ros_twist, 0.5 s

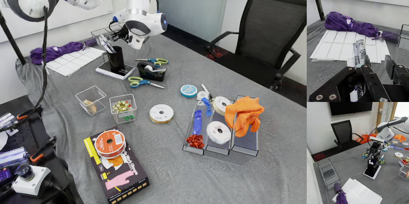R 651 253 179, -35 86 -37, 92 38 0, 29. Camera 234 -709 631, 42 61 -67, 80 -60 -4

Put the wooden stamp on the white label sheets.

twist: {linear: {x: -0.010, y: -0.082, z: 0.040}, angular: {x: -0.13, y: -0.05, z: 0.01}}
gripper: {position: 0.036}
